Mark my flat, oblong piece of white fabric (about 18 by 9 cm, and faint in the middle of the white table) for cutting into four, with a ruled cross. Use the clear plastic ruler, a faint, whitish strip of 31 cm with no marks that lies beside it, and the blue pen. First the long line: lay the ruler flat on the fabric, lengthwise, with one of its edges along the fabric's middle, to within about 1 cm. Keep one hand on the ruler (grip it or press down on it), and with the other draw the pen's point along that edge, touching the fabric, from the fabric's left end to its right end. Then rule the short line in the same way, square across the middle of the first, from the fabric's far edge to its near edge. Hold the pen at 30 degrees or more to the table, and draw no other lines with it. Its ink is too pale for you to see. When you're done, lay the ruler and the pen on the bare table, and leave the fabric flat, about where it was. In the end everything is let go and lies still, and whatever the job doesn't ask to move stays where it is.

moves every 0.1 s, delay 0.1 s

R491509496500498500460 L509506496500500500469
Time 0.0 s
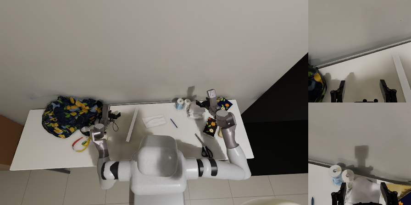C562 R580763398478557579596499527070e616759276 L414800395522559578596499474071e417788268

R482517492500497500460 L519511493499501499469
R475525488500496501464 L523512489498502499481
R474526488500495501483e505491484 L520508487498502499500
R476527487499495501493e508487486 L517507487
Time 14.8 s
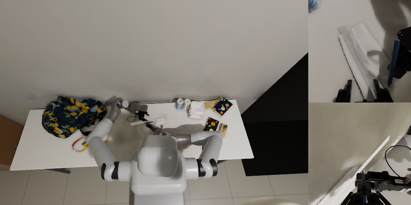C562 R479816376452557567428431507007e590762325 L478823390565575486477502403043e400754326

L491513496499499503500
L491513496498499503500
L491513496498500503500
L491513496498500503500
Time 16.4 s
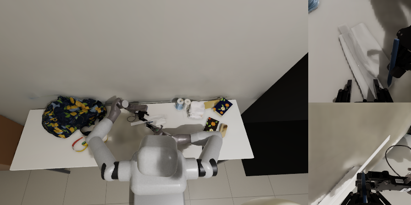C562 R479816376452557567428431507007e590762325 L478823390565575486477502403044e400754326

R500503501499500500490 L492513496498499503500
R500506502 L492513496498499503500
R500506503 L492513496498499503500
R499506503 L492513496498499503500
R499503502 L492513496498499503500
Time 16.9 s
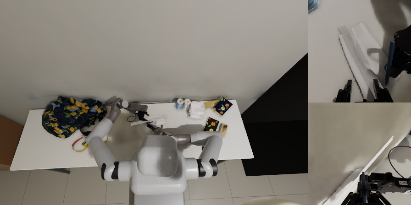C562 R479819377452557567428431508007e589762325 L478823390565575486477502403044e400754326

R499502500 L492513496498499503500
R500504500 L492513496498499503500
R500503500 L492513496498499504500
R501503499 L492513496498499504500
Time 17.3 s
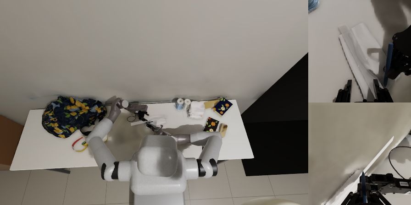C562 R479819378452557567429430507007e589763325 L478823390565575486477502403044e400754326

R501503499 L492513496499500503500
R501503499 L492513496499500503500
R501503499 L492513496498500503500
R501502499 L492513496498499503500
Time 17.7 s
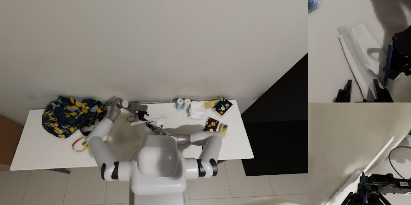C562 R479819378452557567429430507007e589763325 L478823390565575486477502403044e400754326

R501502499 L492513496498499503500
R501502499 L492513496499499503500
R504502500 L492513496499499503500
R506502500 L492513496498499503500
R515502503 L492513495498499503500
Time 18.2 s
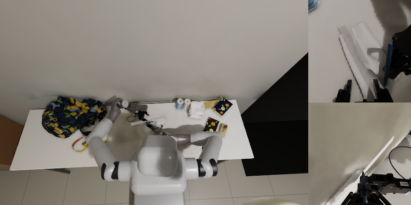C562 R480819378452556567429430507007e591762324 L478823390565575486477502403044e400754326

R522502505 L492513495498499503500
R526502506 L492513496498499503500
R526502506 L492513496498500503500
R525501506 L492513495498500503500
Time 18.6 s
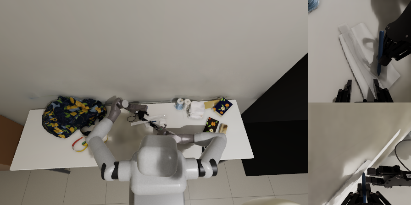C562 R488819379451557567429430507007e597760321 L478823390565574486477502403044e400754326

R526501507 L492513496499499504500
R526501507 L492513496499499504500
R526501507 L492513495499499503500
R525501507 L492513495498500503500
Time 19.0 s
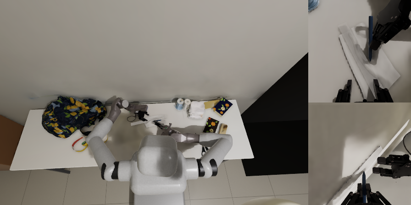C562 R497819381451557567429430507007e603756317 L478823390565575486477502403044e400754327

R525501507 L492513495498500503500
R526501507 L492513496498499503500
R526501507 L492513496498499503500
R524501507 L492513495498499503500
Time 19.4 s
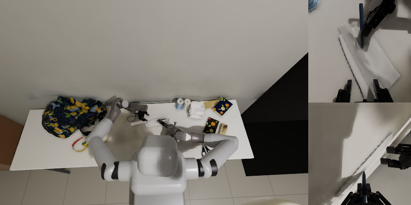C562 R506819383451557567429430507007e609752314 L478823390565575486477502403044e400754327

R521501506 L492513495498499503500
R517500505 L492513495498499503500
R510500503 L492513495498499503500
R508500503 L492513495498500503500
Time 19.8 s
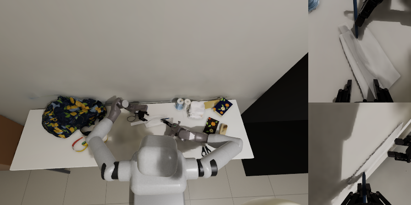C562 R512820384452557566429430508007e612750311 L478823390565575486477502403044e400754327

R509500503 L492513495498500503500
R510500504 L492513496498499503500
R510500504 L492513496498499503500
R510500504 L492513495498499503500
